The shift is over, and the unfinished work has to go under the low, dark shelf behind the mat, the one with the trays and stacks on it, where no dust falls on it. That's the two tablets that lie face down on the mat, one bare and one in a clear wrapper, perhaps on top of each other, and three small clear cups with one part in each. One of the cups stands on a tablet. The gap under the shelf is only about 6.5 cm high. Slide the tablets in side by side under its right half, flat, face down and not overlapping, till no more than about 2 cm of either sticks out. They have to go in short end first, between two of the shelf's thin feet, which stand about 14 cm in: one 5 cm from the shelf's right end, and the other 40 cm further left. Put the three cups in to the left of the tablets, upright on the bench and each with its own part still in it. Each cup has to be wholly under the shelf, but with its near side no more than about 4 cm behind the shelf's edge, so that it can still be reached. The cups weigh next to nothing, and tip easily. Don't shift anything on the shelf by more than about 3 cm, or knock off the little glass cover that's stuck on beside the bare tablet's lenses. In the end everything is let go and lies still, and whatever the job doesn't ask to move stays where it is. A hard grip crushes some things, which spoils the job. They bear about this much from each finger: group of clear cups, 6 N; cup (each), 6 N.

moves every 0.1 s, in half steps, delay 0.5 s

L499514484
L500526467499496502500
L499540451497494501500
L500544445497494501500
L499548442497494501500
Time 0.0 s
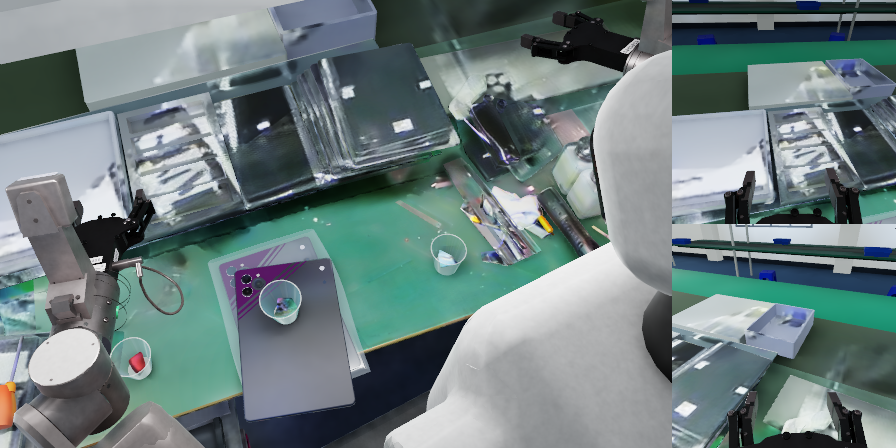C558 R576643423435526571574502567070e644661307 L429647349484529594598496518070e494670239

L501550443496494500500e543482443
L501550443496496500500e538478441
L499552442495496502500
L498556444496494500500
L499558446498494499500
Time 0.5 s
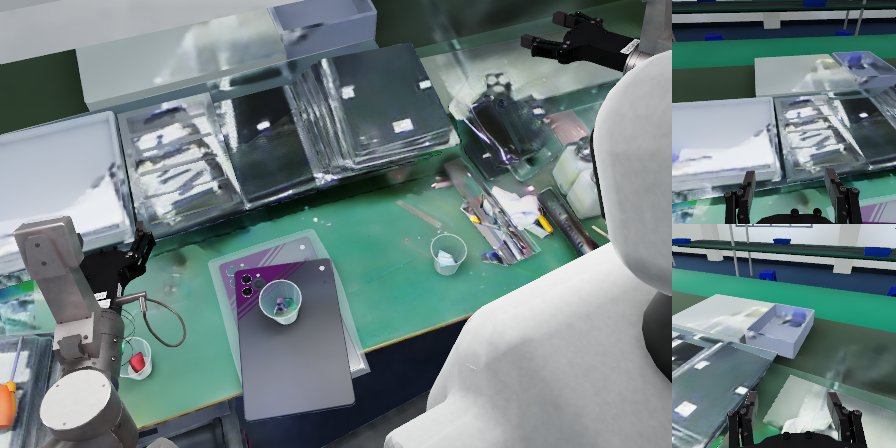C558 R576643423435526571574502567070e644661307 L429656339480529593598498522070e502669232

L501556447498494499500e532468449
L499558446496494498500e523464444
L503564448495496497500
L502562450496496498500
L500560449497494496500e516470463
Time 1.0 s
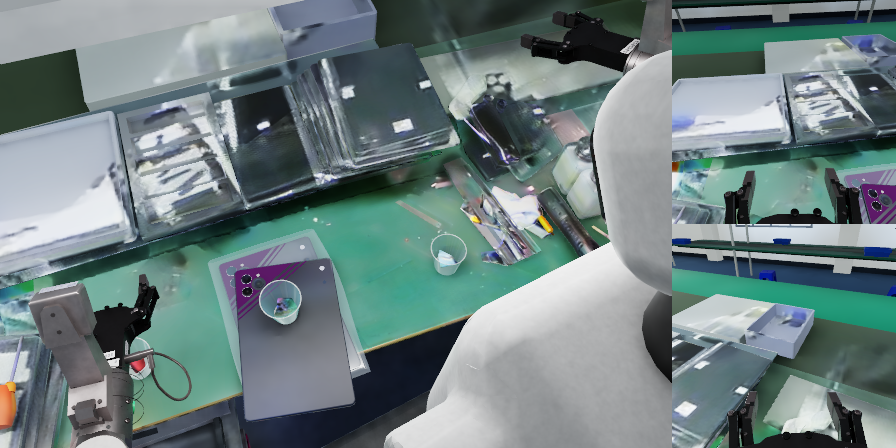C558 R576643423435526571574502567070e644661307 L428667325475531592597501526070e512664221

L499560451497494496500e508468457
L501542470
L503536475498498499495
L501532474500498500495e497480474
L501540470499496497500e493474468
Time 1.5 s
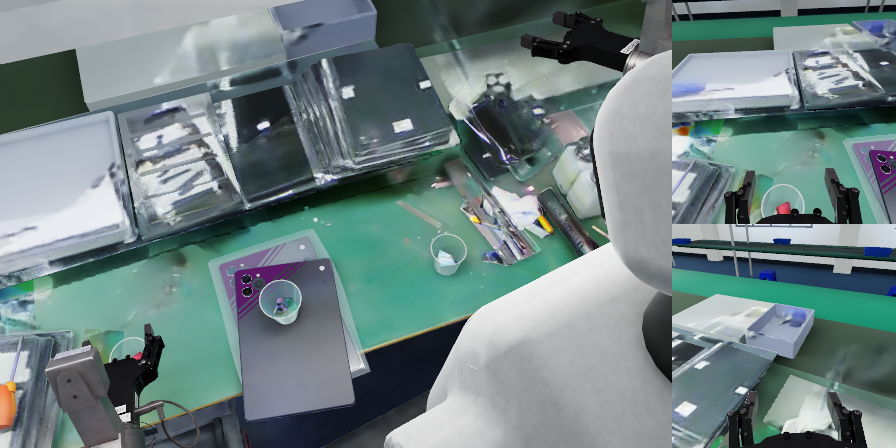C558 R576643423435526571574502567070e644661307 L428680313471532590595500531070e518658212

L502526481
L503522486
L503518486498498499500
L501520485e490482480
L502516487e485480475
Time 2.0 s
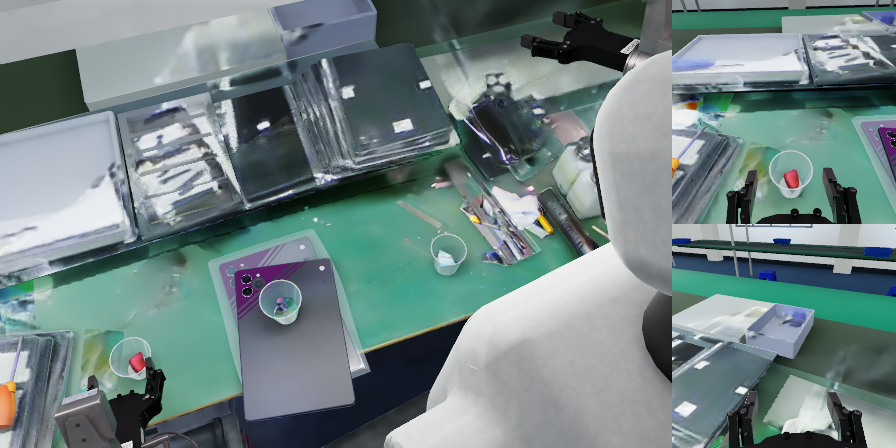C558 R576643423435526571574502567070e644661307 L428689306469533589594500533066e519653206

L503516488
L503516490
L502514492
L502512492e491488487
L501508494e488486483
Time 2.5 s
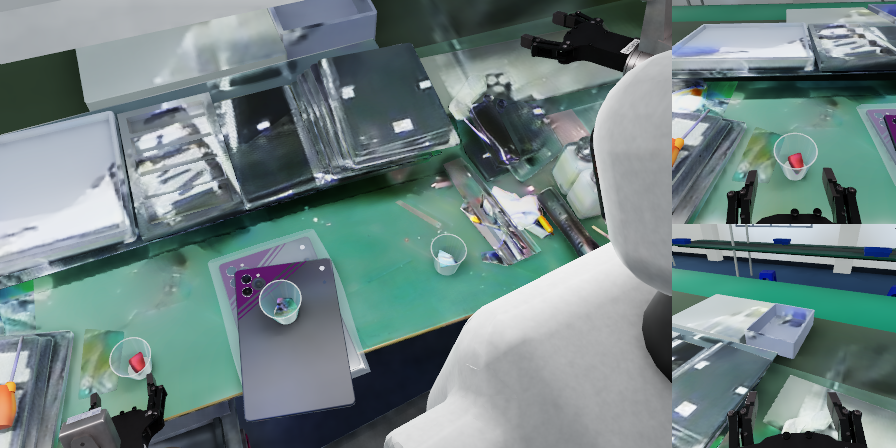C558 R576643423435526571574502567070e644661307 L428693303468534588594500534066e518650203

L502506496
L503504499
hold
hold
hold
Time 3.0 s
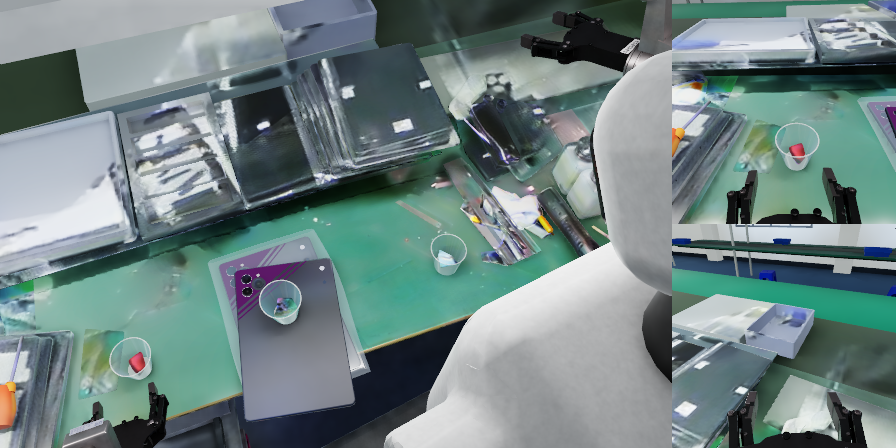C558 R576643423435526571574502567070e644661307 L428696300468534588594500534066e516648200

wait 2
L501518512500498500500
L503536526
L504544542
L498544550
L490534557
L485520557e465528527
L487508540e472516516
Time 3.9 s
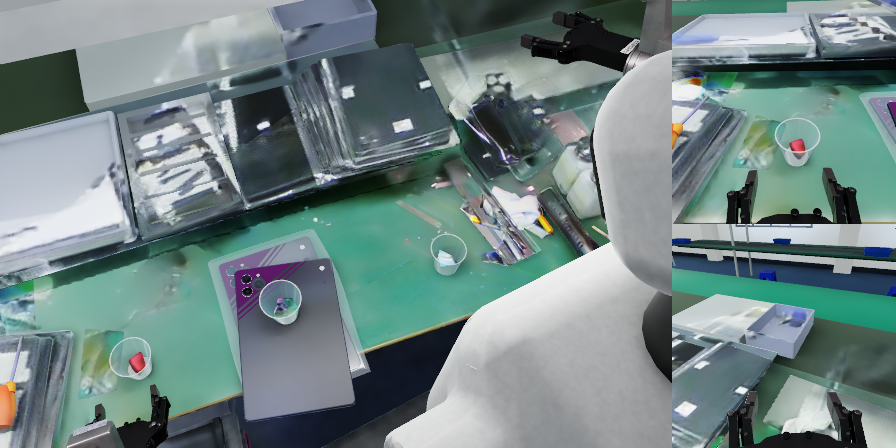C558 R576643423435526571574502567070e644661307 L428700302467535588594500535066e514649201

L490504531
L489504528
L494500522499500502495
L497500510499500502495
L500500504500500500495
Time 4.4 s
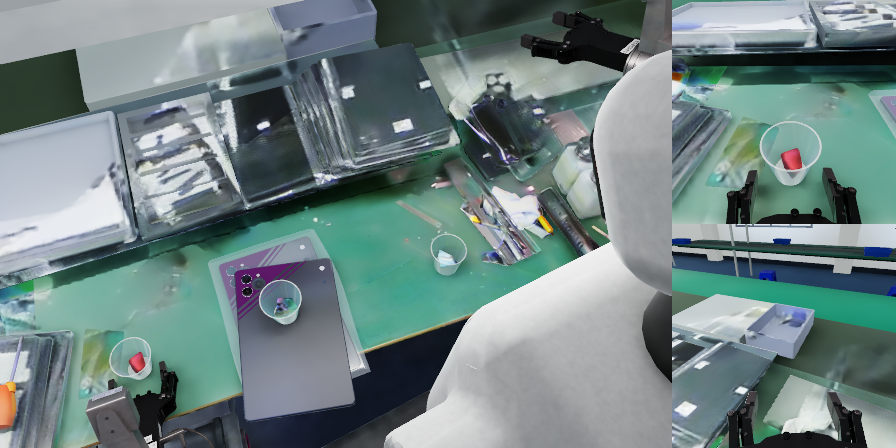C558 R576643423435526571574502567070e644661307 L426707314467534588594500535066e509656207

L499498502500500500495
L499498502500500500495
L499498502500500500495
L499498502500500500495
L499498502500500500495
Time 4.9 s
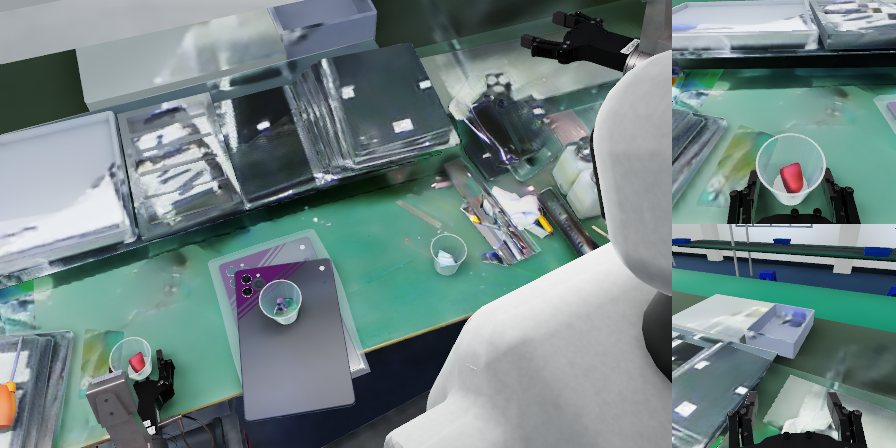C558 R576643423435526571574502567070e644661307 L425708317467534588594500535061e507658209

L500498500500500500495
L500500500500500500495
L500500500500500500495
L500502500500500500495
L500502500500500500495
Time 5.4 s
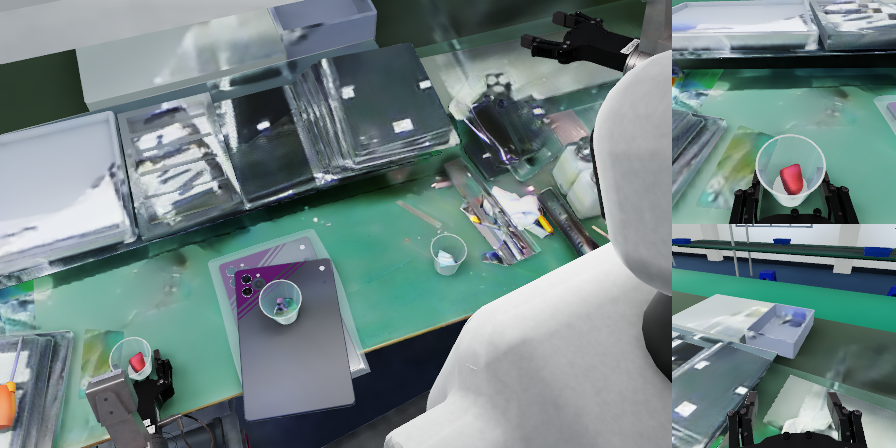C558 R576643423435526571574502567070e644661307 L425708317467535588594500535052e507658209

L500500500500500500495
L501500498500500500495
L501492498500500500509
L500486500
L500468500
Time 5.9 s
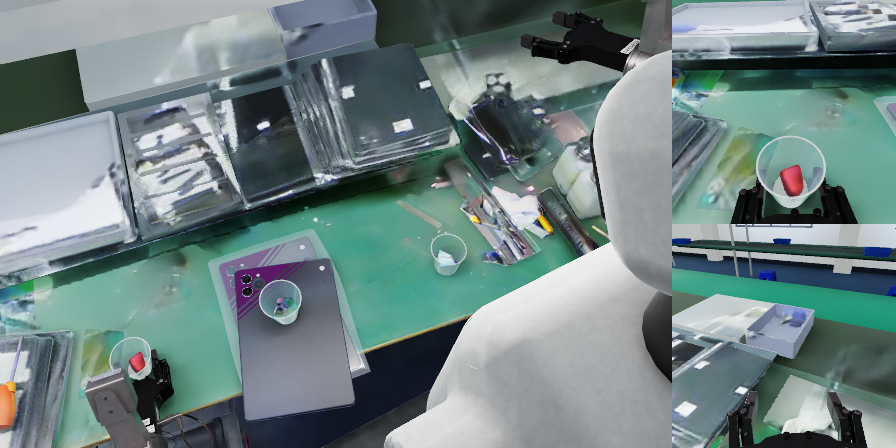C558 R576643423435526571574502567070e644661307 L425707317467534588594500535046e507658209

L500454500
L500466500
L500486500
hold
hold
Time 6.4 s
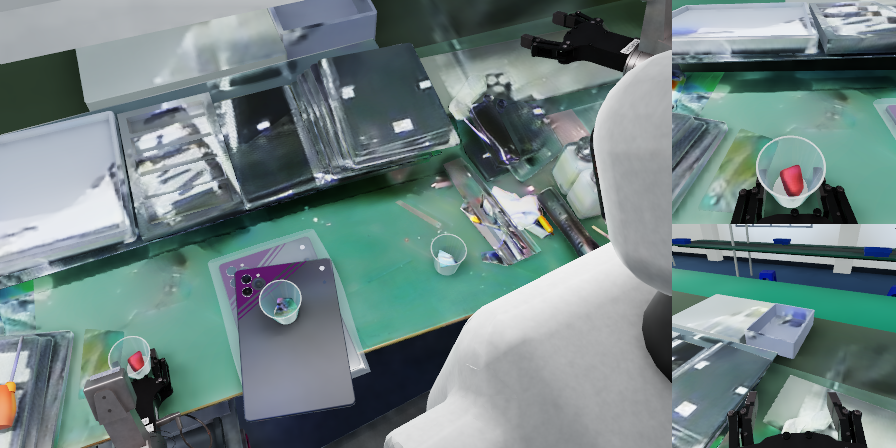C558 R576643423435526571574502567070e644661307 L425705317467535588594500535046e507657209

hold
L489498517
L480498537
L468496556
L465496563
L475496541
L480496537
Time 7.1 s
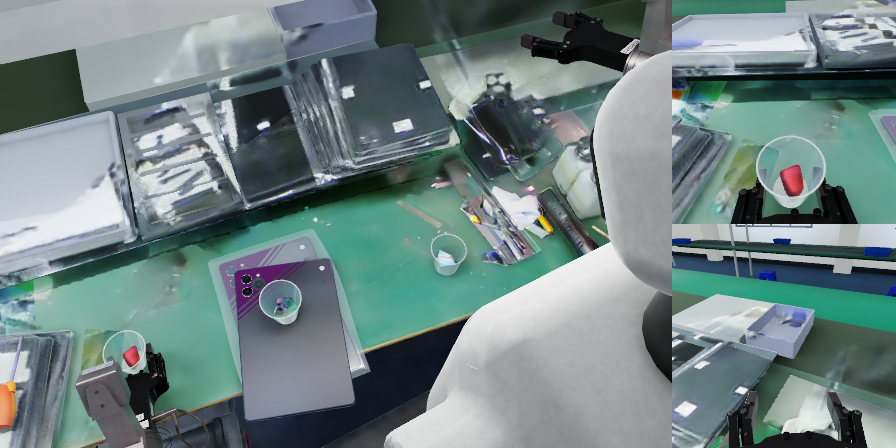C558 R576643423435526571574502567070e644661307 L424701318467535588594500535046e506657209

L478502536
L475498541
L485498526
L488498521
L489500519
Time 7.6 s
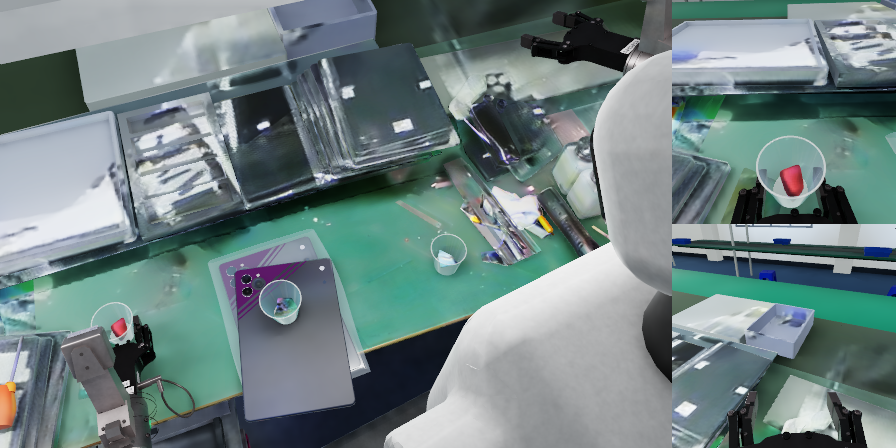C558 R576643423435526571574502567070e644661307 L418700329467535588594500535047e499662216

L488500521
L491500518
L490500515
L491500514
L491500514
